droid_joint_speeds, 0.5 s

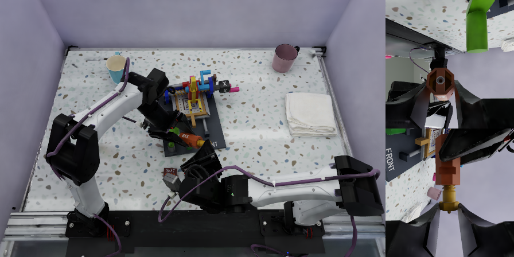R joints 86 79 48 -17 62 -59, 185 -35 193, 90 25 -35, 27 31 91, 30. L joints -29 103 83 -69 40 -90, 225 25 162, -30 -57 -76, 88 -48 1, 36. Camera -168 10 949, 48 0 -88, -1 -100 0

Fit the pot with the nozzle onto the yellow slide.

[-0.02, 0.03, 0.02, 0.01, 0.01, -0.01, 1.00, 0.00, 0.00, 0.00, 0.00, 0.00, 0.00, 1.00]
